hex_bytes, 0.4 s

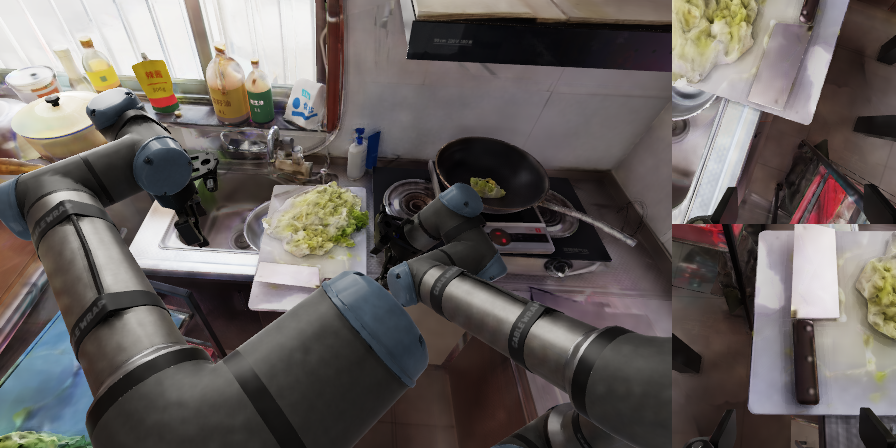R 115 750 498, -47 88 6, 3 -5 100, 87. L -271 599 490, 17 98 5, 28 0 -96, 87. Camera 906, 2 76 65, 100 -3 0

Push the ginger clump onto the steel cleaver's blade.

done
